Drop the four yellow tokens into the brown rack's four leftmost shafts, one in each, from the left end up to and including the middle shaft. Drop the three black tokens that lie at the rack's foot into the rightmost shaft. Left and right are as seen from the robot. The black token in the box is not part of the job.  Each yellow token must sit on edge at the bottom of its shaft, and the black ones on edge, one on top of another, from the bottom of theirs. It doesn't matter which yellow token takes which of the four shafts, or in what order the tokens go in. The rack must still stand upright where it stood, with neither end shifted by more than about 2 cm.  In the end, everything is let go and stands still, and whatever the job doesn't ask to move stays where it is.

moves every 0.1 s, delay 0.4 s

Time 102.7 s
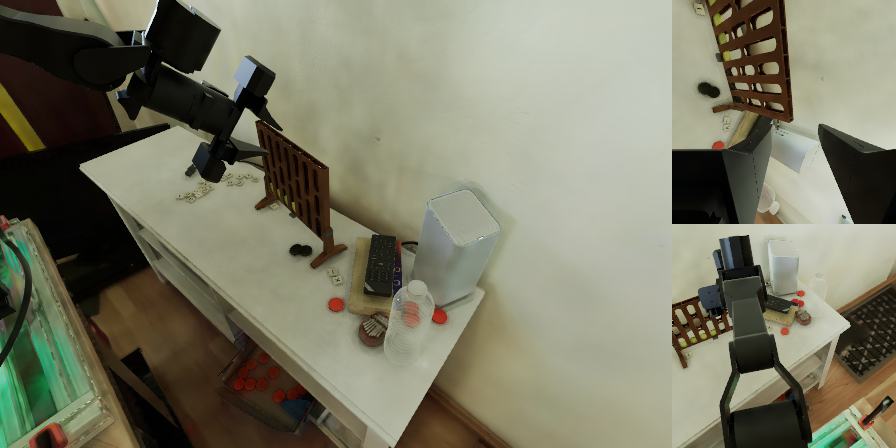C545 R476572377563564544555423533042

R506551508477488492500
R502554508475486491500
R498558506473485492500
R496558505472485492500
R493556502472484493500
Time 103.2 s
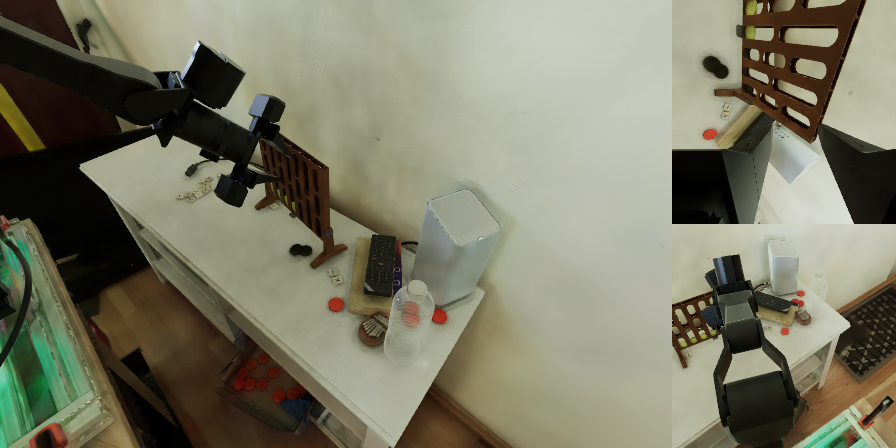C545 R479590381563569535541432561042

R490553501473484493500
R488548499474485494500
R487544496476487495500
R488537495479488496500
R490529496483490497500
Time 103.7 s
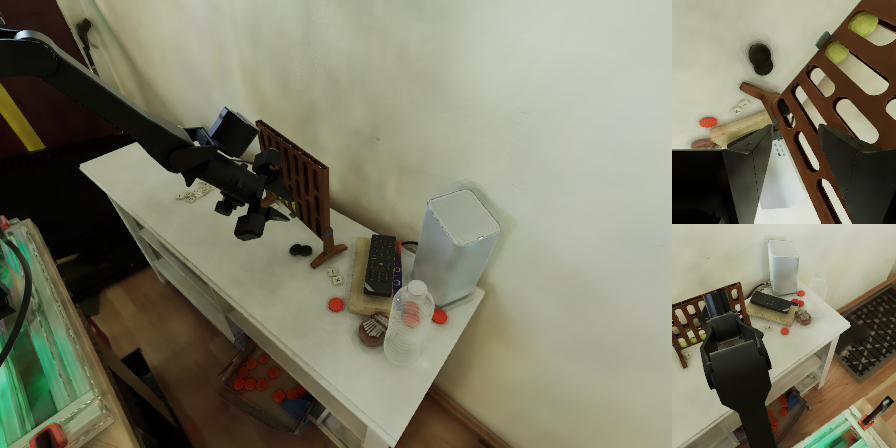C545 R477619383565574519512465593042

R491520497488493498500
R495512497493496498500
R498505498497498499500
R500501500
hold
